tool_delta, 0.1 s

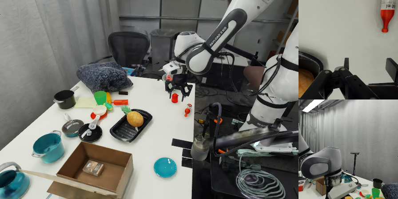R 148 536 757, -4 100 1, 93 4 -36, 63. Camera 686, 0 58 81, 100 0 0

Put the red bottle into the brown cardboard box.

R544531497497500500500
